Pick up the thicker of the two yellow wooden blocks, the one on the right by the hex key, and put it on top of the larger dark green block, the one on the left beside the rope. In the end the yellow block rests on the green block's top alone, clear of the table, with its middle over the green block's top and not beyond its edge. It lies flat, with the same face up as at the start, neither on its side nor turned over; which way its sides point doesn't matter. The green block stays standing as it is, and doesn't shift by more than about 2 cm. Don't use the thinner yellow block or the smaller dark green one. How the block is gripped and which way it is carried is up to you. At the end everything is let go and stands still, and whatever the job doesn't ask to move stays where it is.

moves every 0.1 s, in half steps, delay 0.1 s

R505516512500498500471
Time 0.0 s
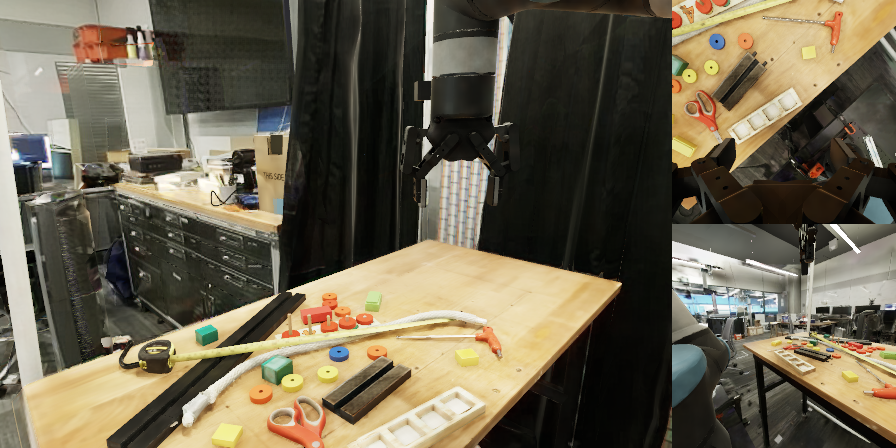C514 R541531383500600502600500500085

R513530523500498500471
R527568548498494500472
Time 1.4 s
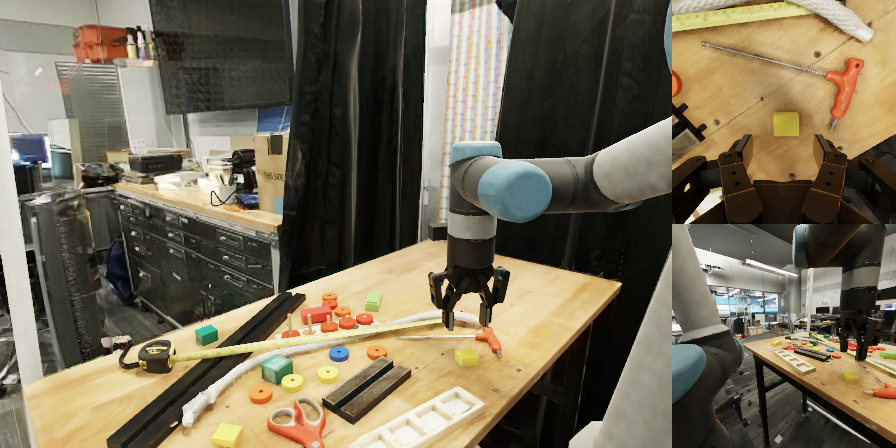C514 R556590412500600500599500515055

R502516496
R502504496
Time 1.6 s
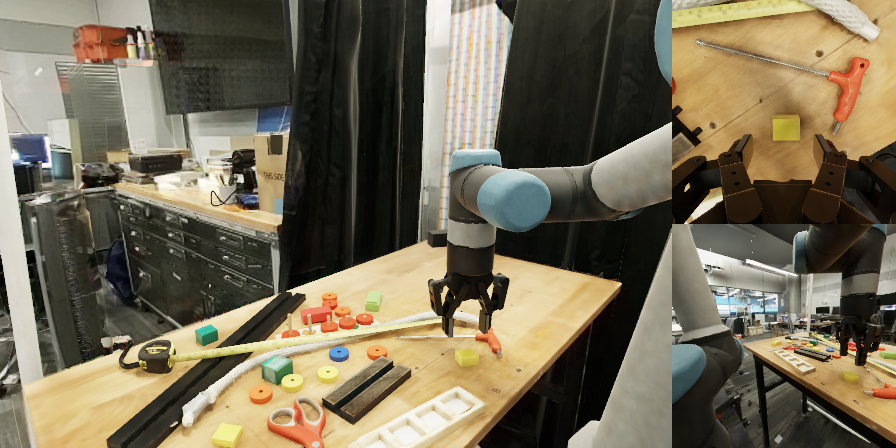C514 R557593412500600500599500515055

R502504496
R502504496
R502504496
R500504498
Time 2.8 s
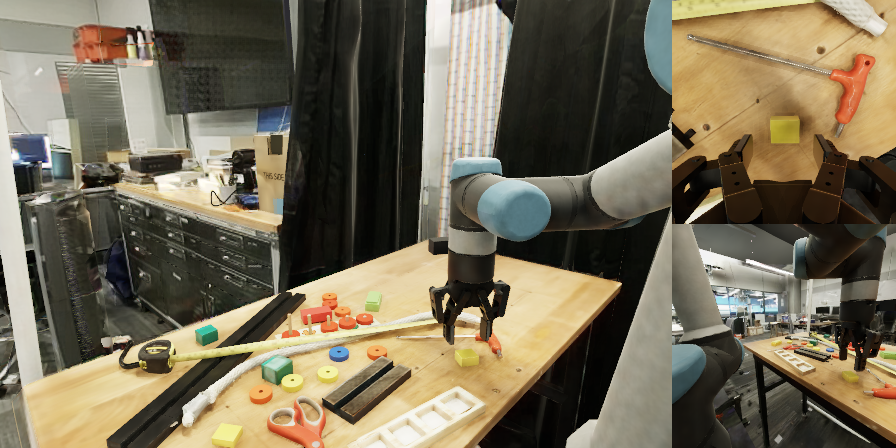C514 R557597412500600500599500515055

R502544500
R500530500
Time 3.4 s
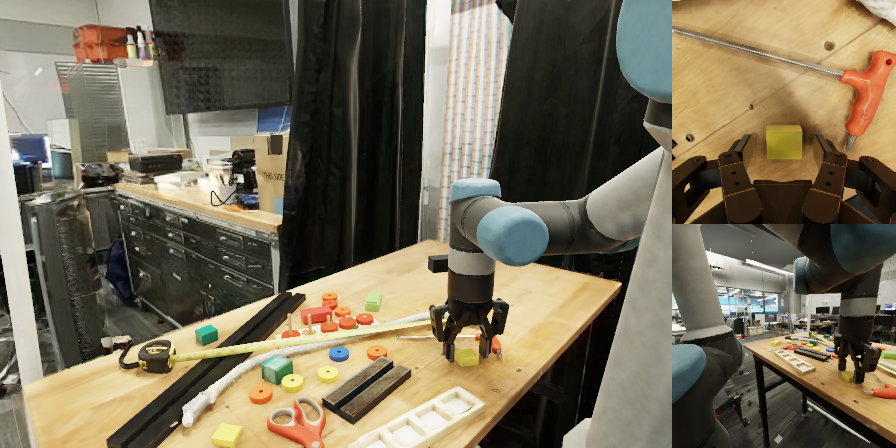C514 R557605412500600500599500516055

hold
R500500502500500500460
R500500502500500500460
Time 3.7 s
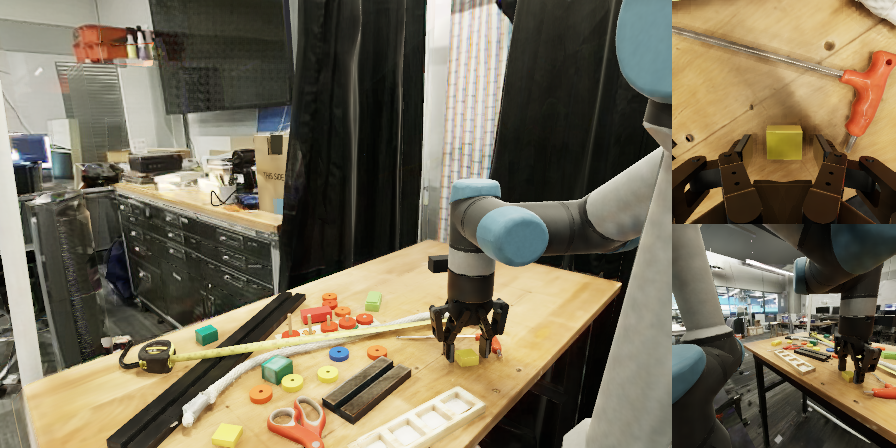C514 R557605412500600500599500516054

R500500502500500500460
R500500502502500500461
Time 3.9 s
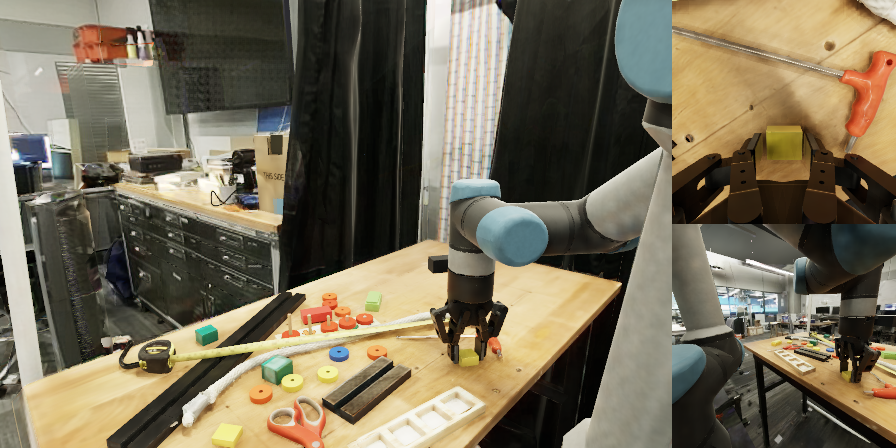C514 R557605412500600500599500516034

R500500502502500500470
R500500500500500500470
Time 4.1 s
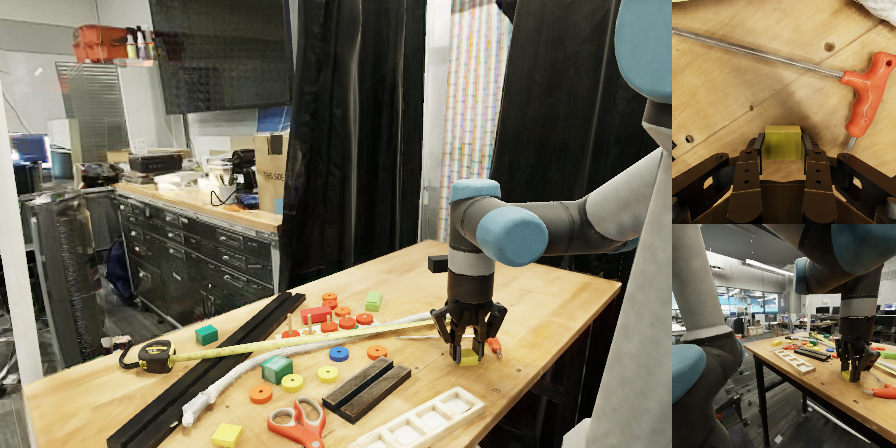C514 R557605412500600500599500516030

R500500500500500500470
hold
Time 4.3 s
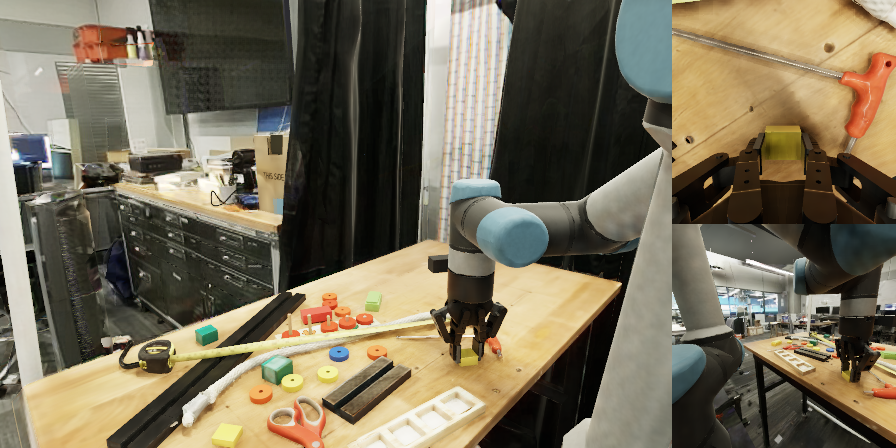C514 R557605412500600500599500516030

R496478500
R494458498
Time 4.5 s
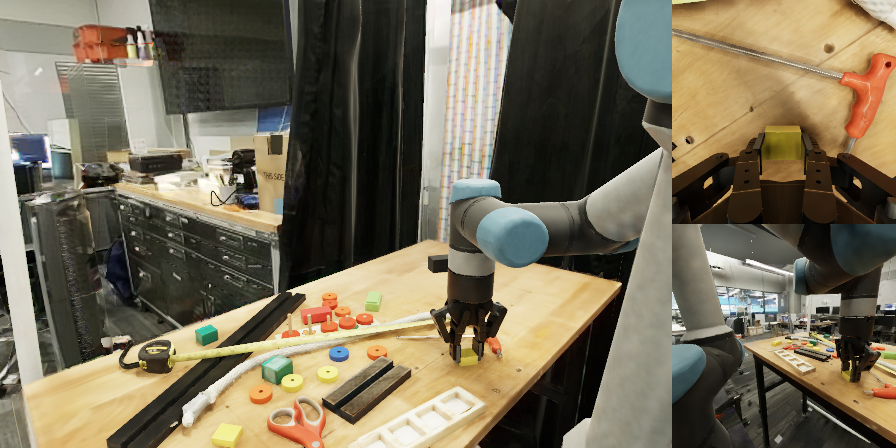C514 R557605412500600500599500516030

R464420494
R434398492
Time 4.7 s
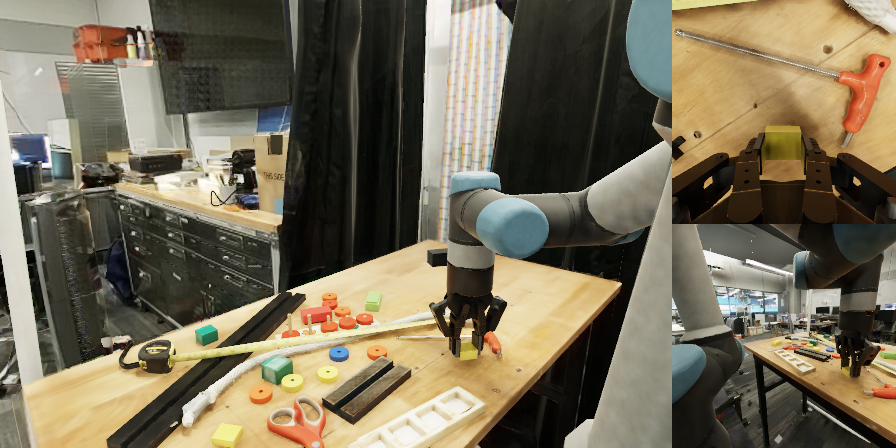C514 R556600412500600500599500516030

R395402486
R377424483
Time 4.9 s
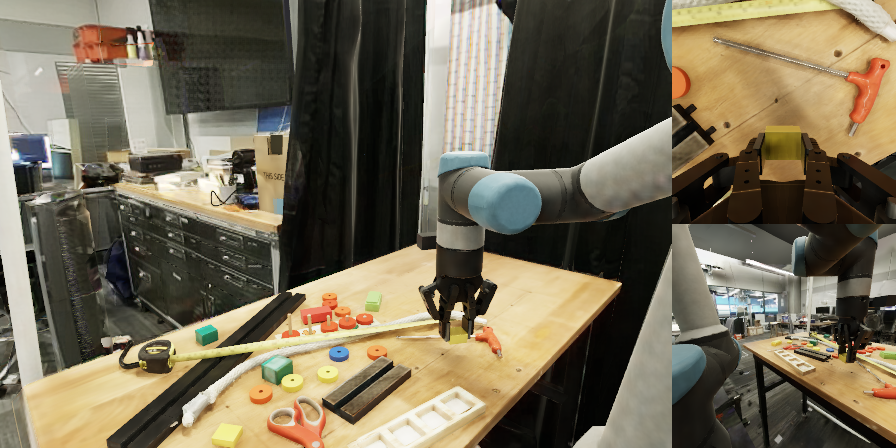C514 R549591411500600500599500516030

R361454480
R357466482
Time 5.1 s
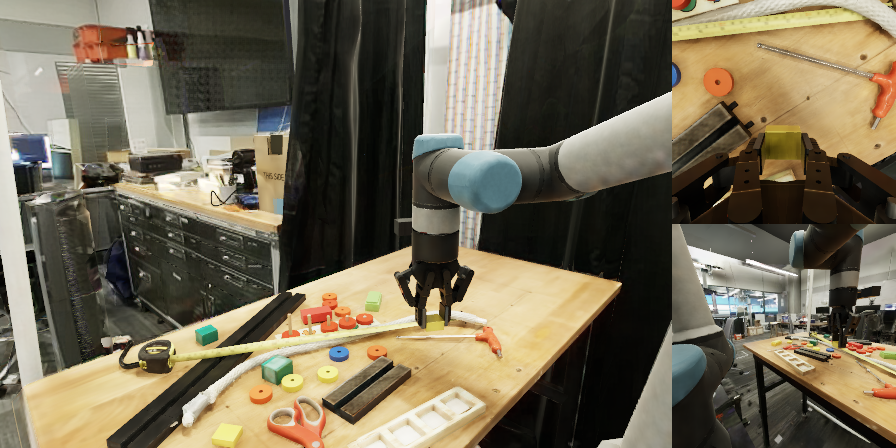C514 R538585409500600500599500517030

R353484480
R353492480
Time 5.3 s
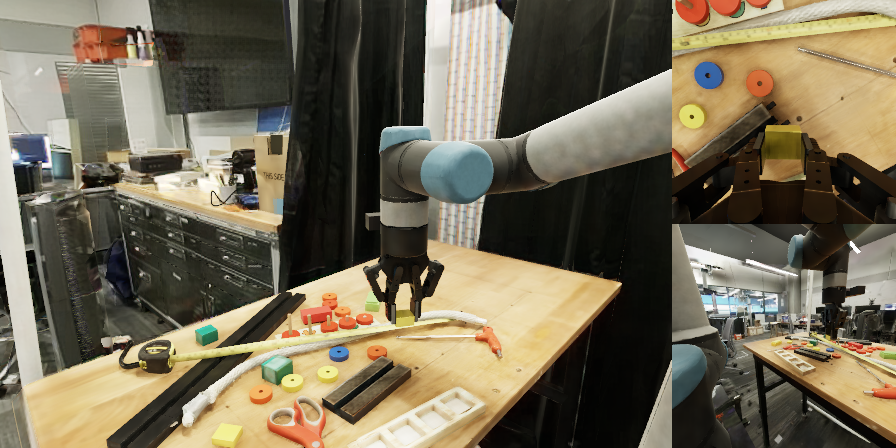C514 R525582408500600500599500517030

R353502478
R353508480
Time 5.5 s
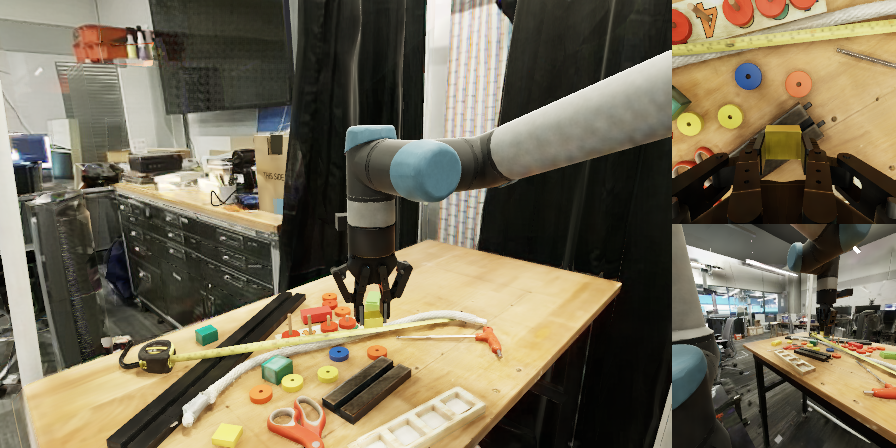C514 R511582406500600500599500517030

R363516482
R371520483
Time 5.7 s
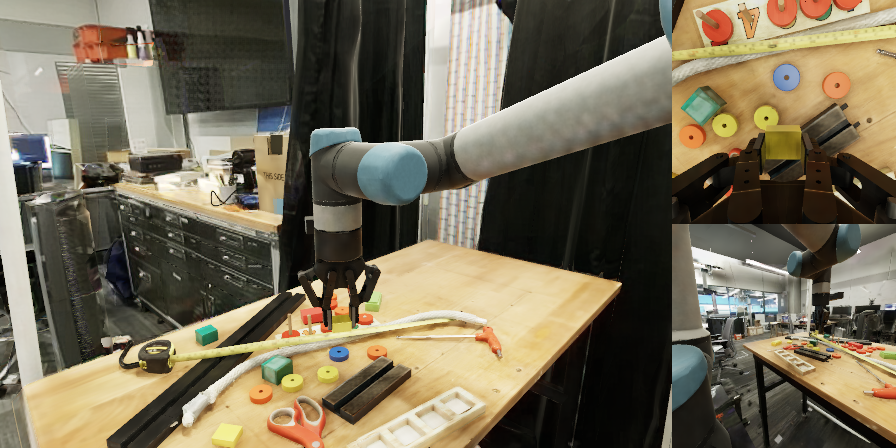C514 R498583404500600500599500517030

R407516487
R436510490
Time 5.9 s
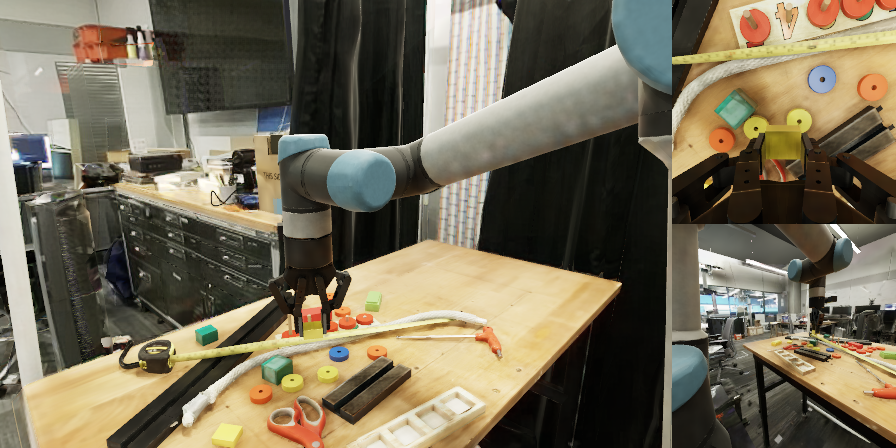C514 R487585403500600500599500517029

R474504497
R488502499
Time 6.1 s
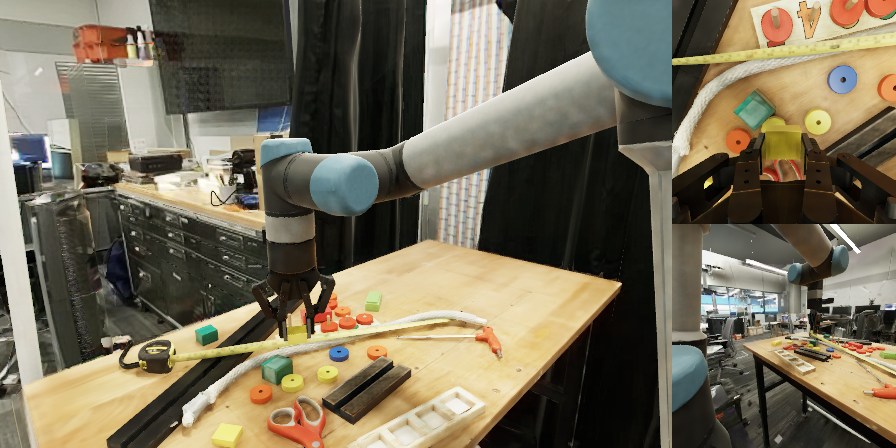C514 R483586402500600500599500517029

hold
hold
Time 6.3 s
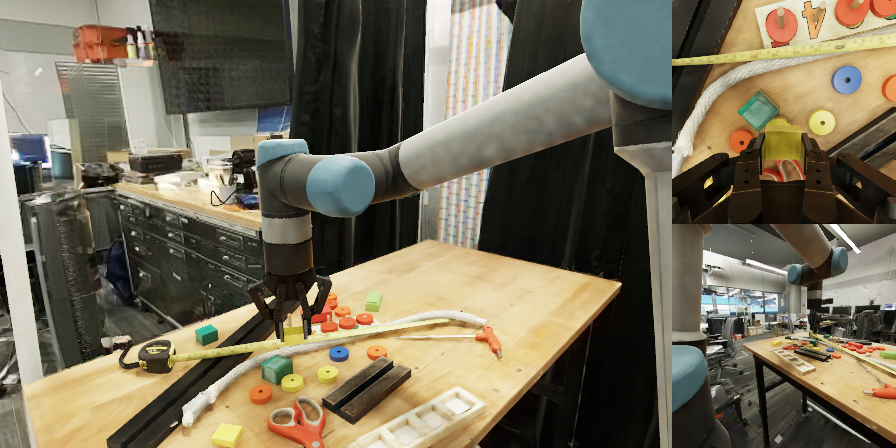C514 R482586402500600500599500517029

R486502503
R471506508
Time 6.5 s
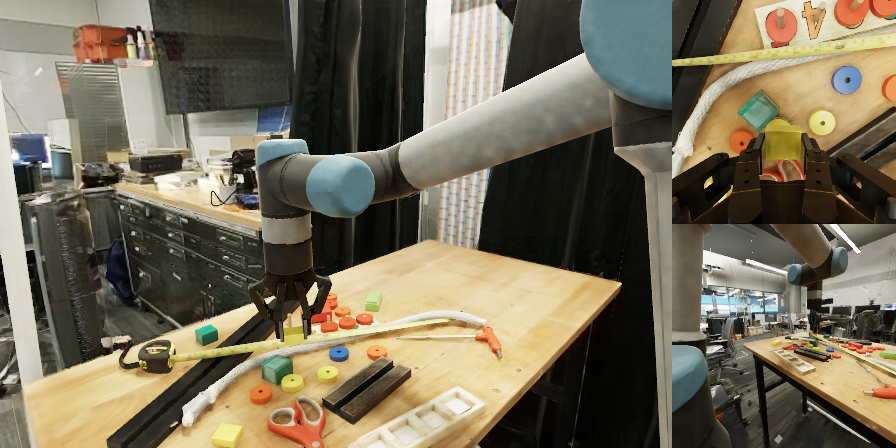C514 R482586402500600500599500516029

R459524512
R455538513
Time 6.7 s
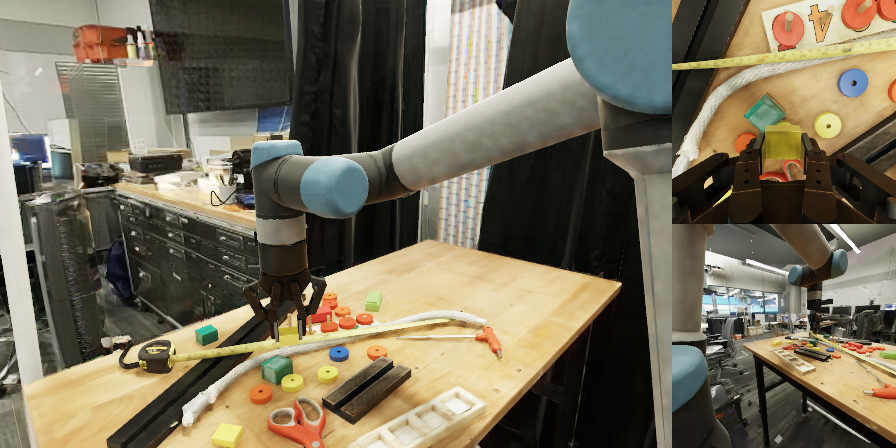C514 R479587403500600500599500516029

R467550510
R482548505
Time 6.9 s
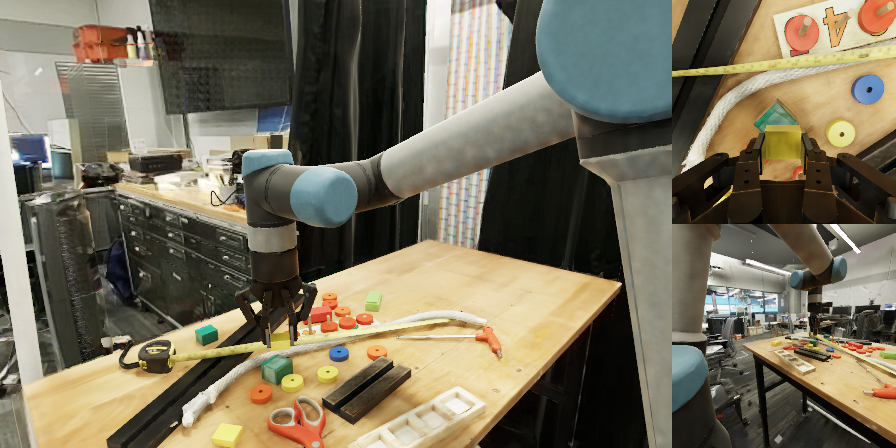C514 R475591404500600500599500516029

R496538500
R500526498
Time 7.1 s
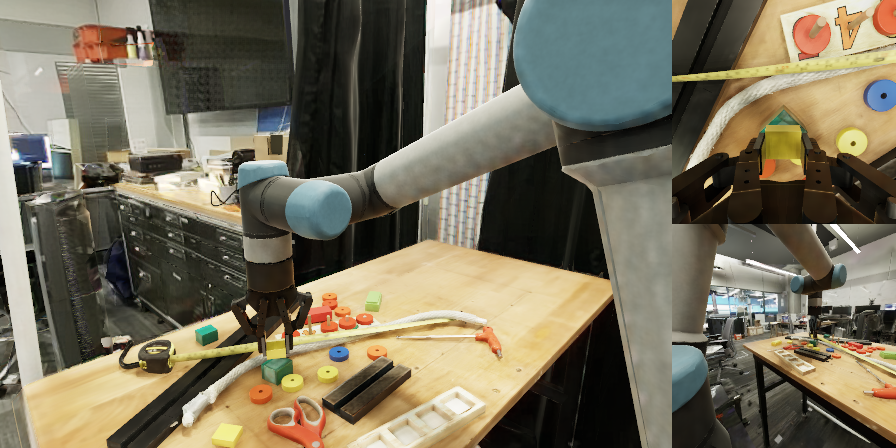C514 R474595404500600501599500516030

R502512498
R502506498
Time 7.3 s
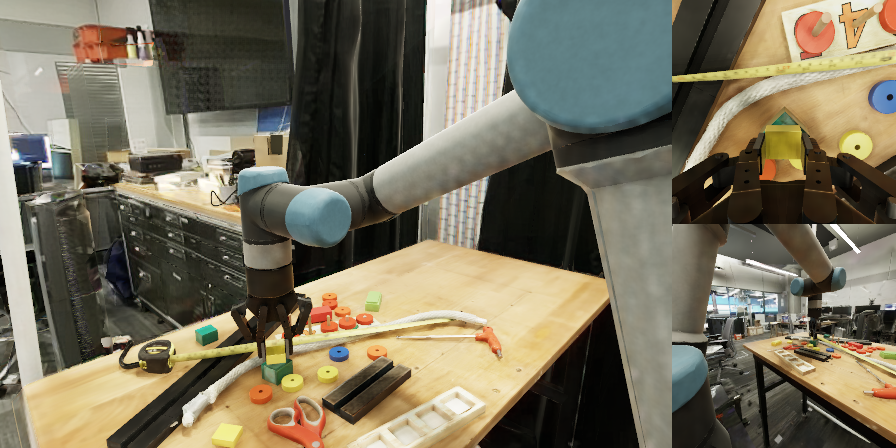C514 R474597404500600501599500516030

hold
hold
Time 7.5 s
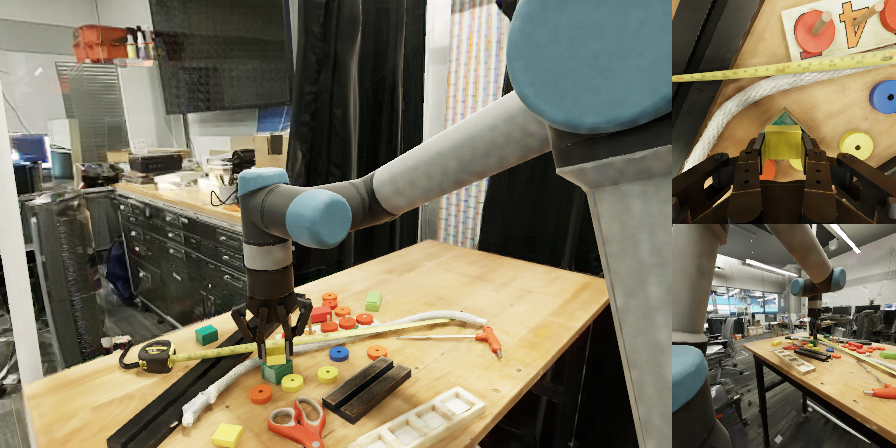C514 R474597404500600501599500516030

R500504500
R500506500
R500506500
R500504500
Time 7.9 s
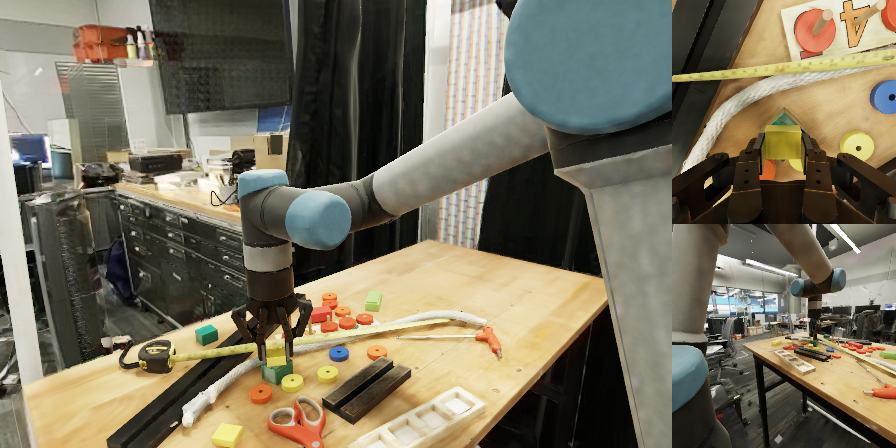C514 R474598404500600500599500516030

R500504500
R500504500
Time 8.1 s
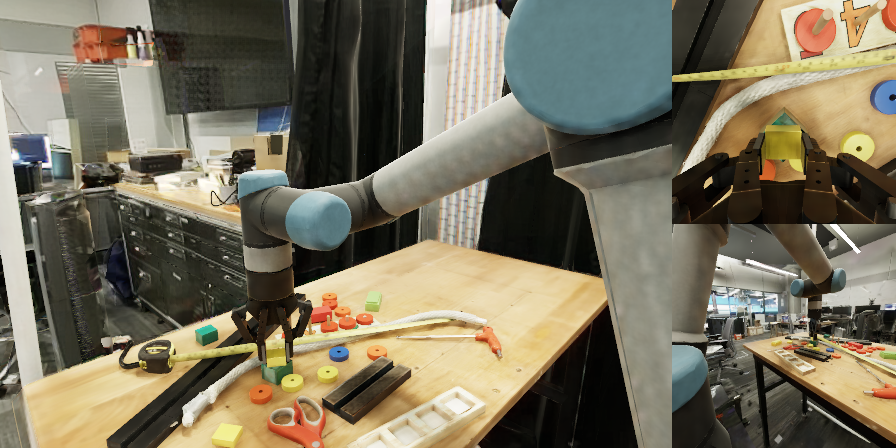C514 R474598404500600500599500516030

R500500500
hold
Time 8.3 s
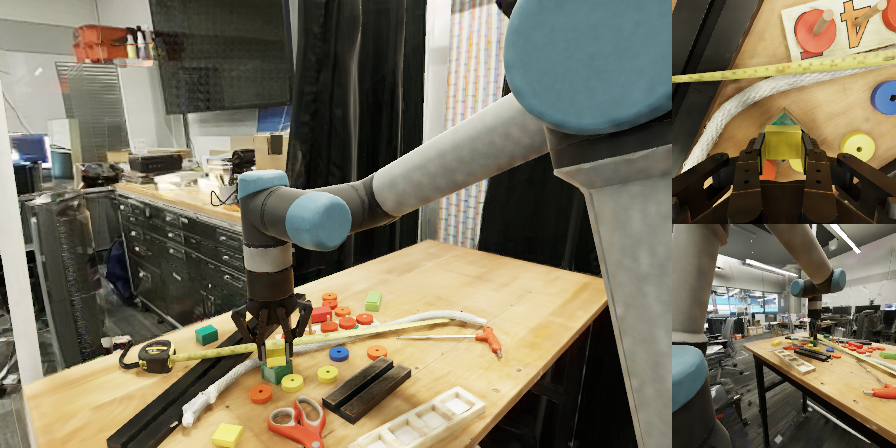C514 R474598404500600501599500516030

hold
hold
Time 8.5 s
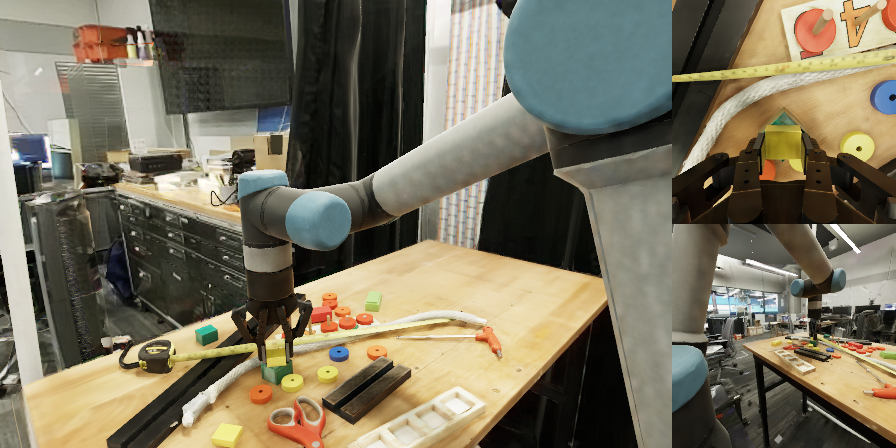C514 R474598404500600500599500516030

R500500500500500500525
R500498500500500500525
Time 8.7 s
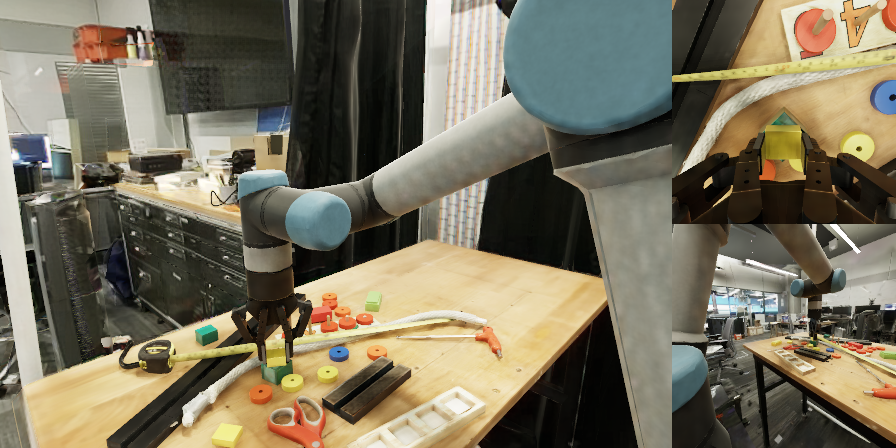C514 R474598404500600500599500516030

R500488500500500500525
R500480500500500500517
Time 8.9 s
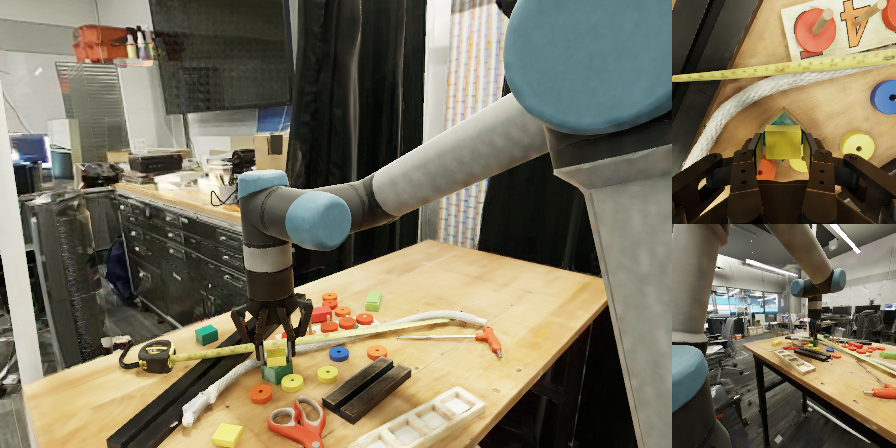C514 R474598404500600500599500516043

R498446502500500500505
R498418502
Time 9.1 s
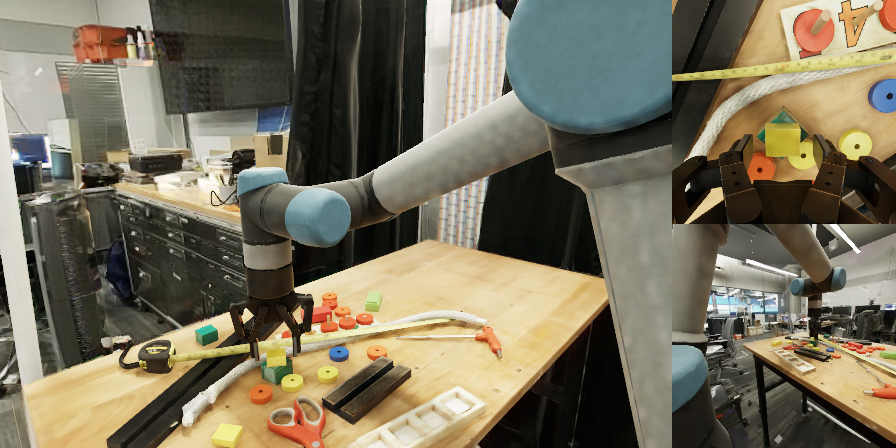C514 R474596404501600500599499516054

R498396502
R500396500
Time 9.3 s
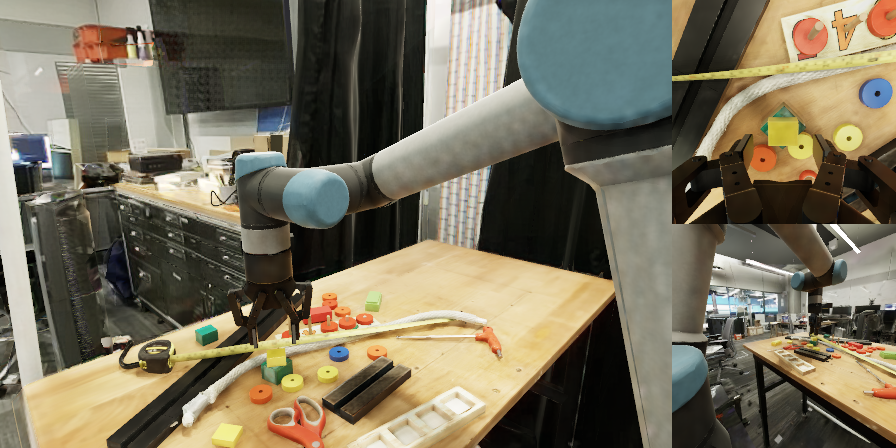C514 R474589404501600500599499516054

R500416500
R500434500
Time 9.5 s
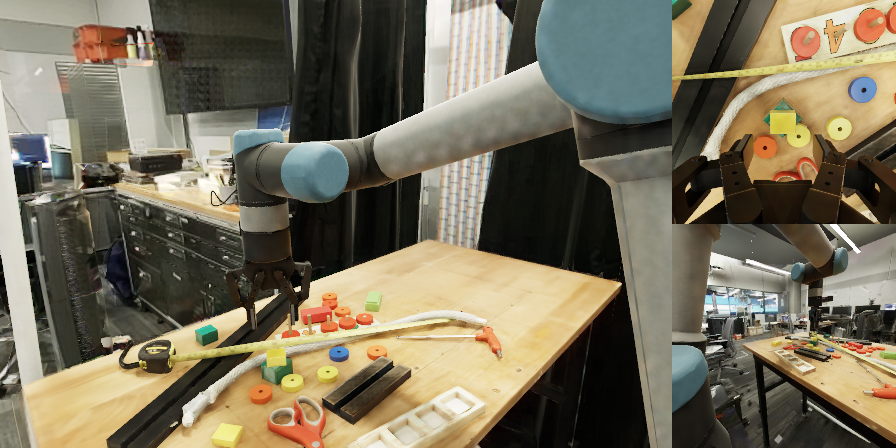C514 R474580404501600500599499516054

R500466502
R498478502
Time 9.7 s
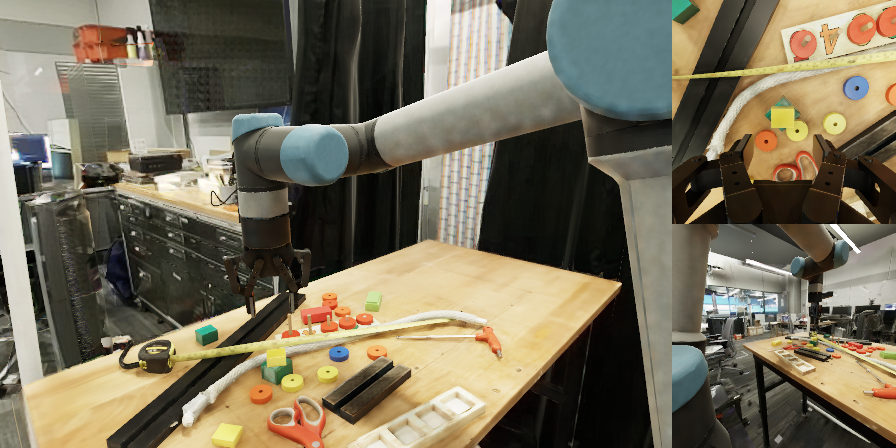C514 R474576404501600500599499516054

R498492502
R500492500
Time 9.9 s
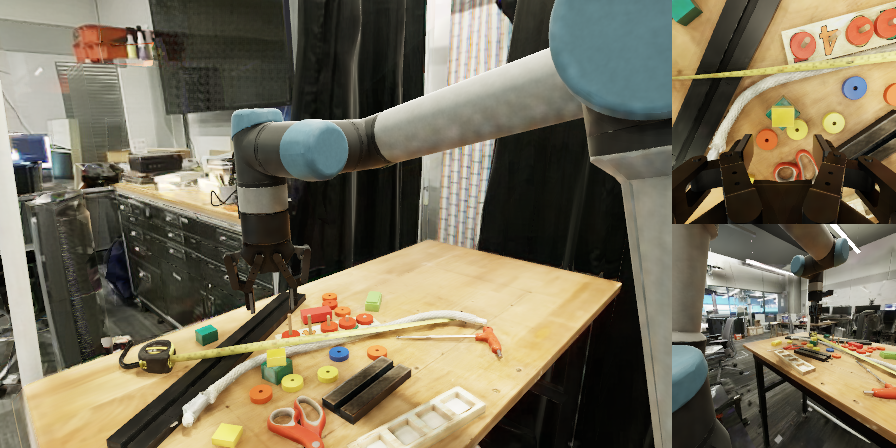C514 R474575404501600500599499516054

R500494500
R500494500
R500496500
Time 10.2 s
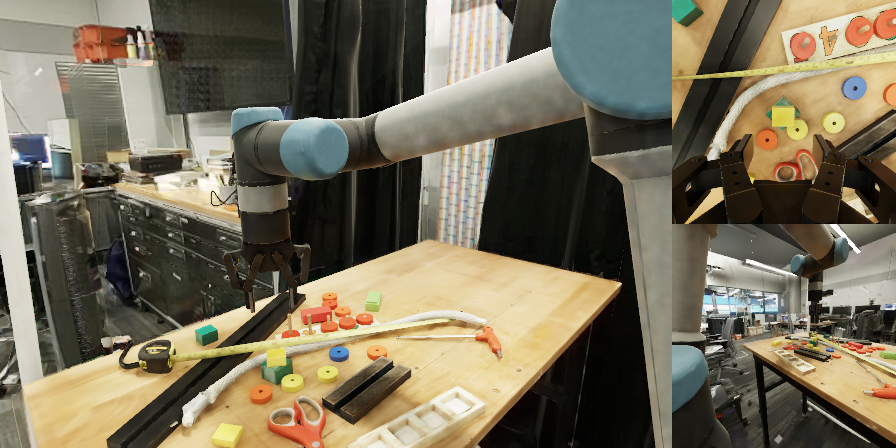C514 R474575404501600500599499516054

R500496500
hold
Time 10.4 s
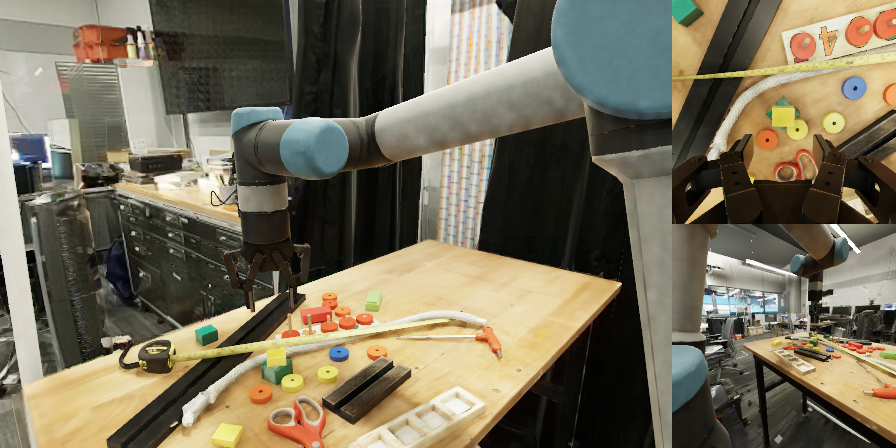C514 R474574404500600500599500516054

hold
hold
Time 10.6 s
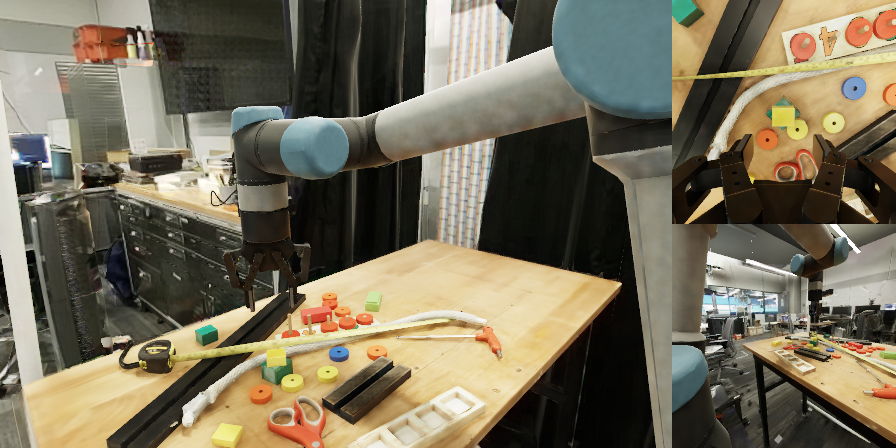C514 R474574404500600500599500516054

hold
hold
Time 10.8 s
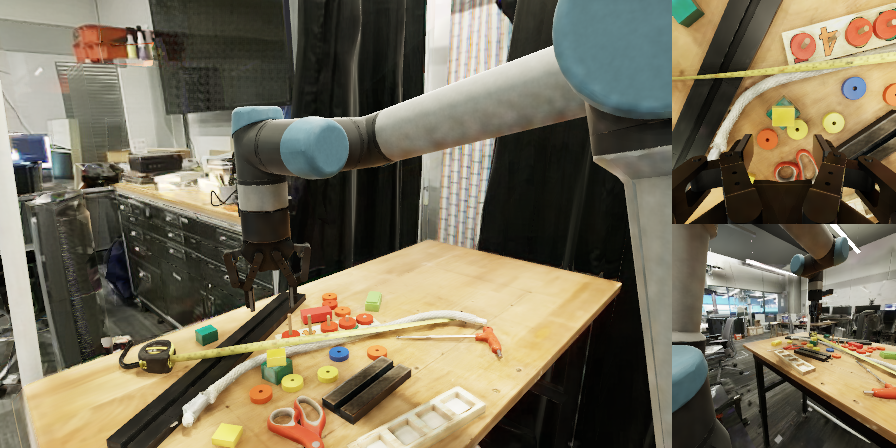C514 R474574404500600500599500516054

hold
hold
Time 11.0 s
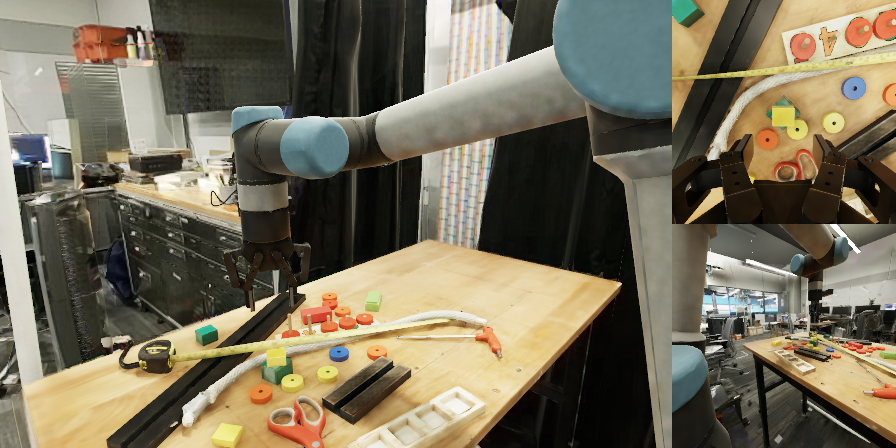C514 R474574404500600500599500516054

hold
hold
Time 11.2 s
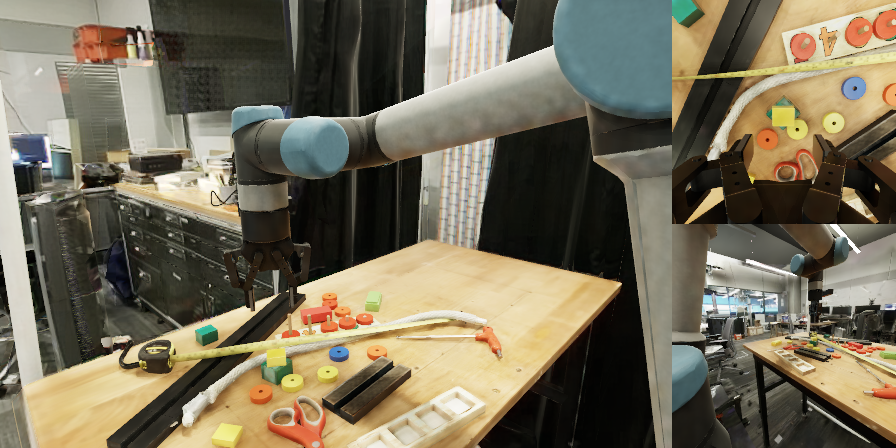C514 R474574404500600500599500516054

hold
hold
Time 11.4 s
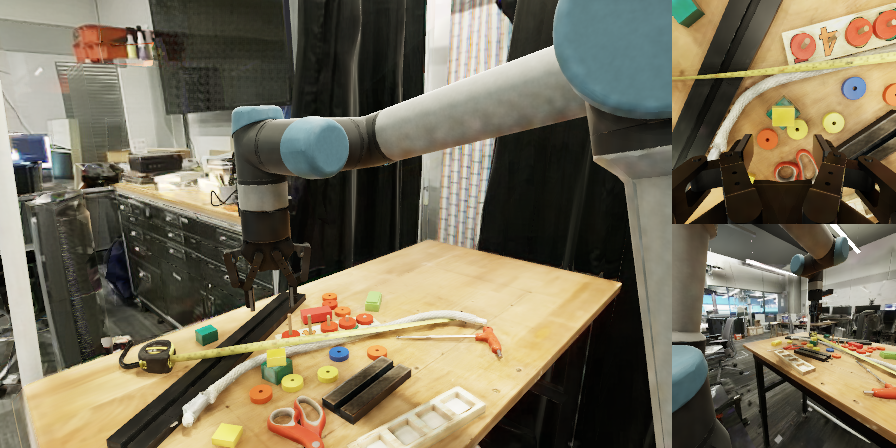C514 R474574404500600500599500516054

hold
hold
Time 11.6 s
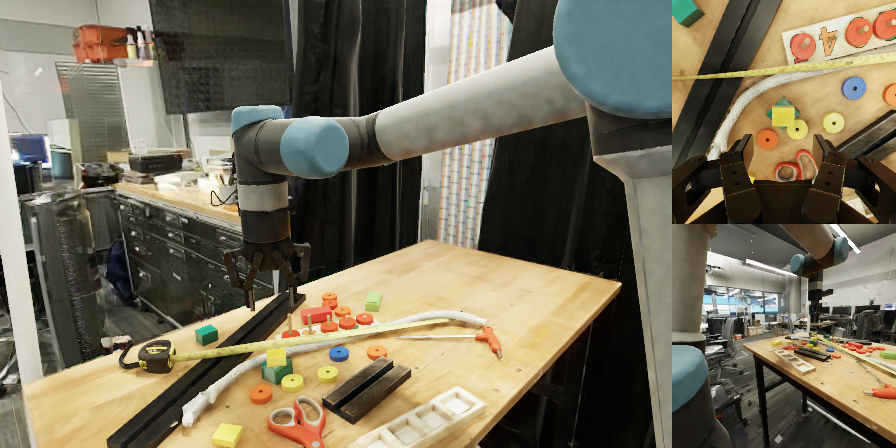C514 R474574404500600500599500516054

done
